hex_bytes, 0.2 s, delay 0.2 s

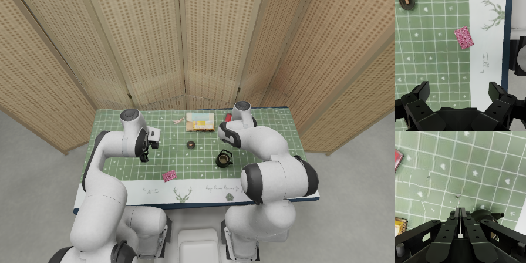R 236 1086 574, 6 100 0, 23 -1 -97, 2. L -247 943 417, 0 100 -2, -1 -2 -100, 85. Camera 1261, 0 87 49, 100 0 0

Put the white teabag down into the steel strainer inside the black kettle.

7088DC8117F57646FCFEC800800800800800800000
